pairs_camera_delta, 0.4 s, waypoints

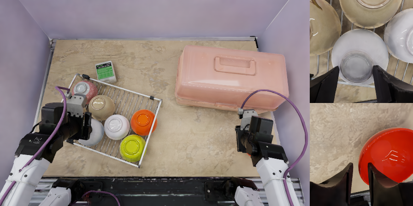R 370 168 770, 24 -3 97, 97 -8 -24, 23. L -282 97 730, 9 -19 98, 99 15 -6, 54. Camera 847, -1 -34 -94

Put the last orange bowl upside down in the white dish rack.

R: position x=-1 y=-1 z=+2 rotation rx=+0.5 ry=-0.3 rz=-0.5 grip=-5 | L: position x=+1 y=+2 z=+8 rotation rx=-0.6 ry=+0.0 rz=+0.9 grip=-17
